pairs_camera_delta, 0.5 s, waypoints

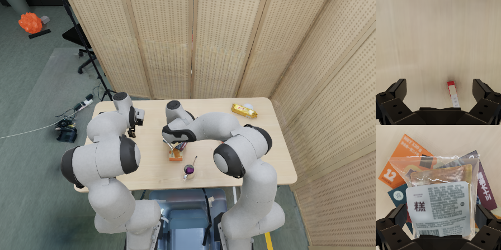R -79 75 1219, -2 54 84, 58 69 -43, 85. L -331 34 1195, -1 53 85, -1 85 -53, 85. Camera 1186, 1 -53 -85

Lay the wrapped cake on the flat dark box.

R: position x=-1 y=+1 z=-2 rotation rx=-0.2 ry=+0.3 rz=-0.3 grip=+1 | L: position x=+0 y=+0 z=+0 rotation rx=+0.0 ry=+0.0 rz=-0.1 grip=+1
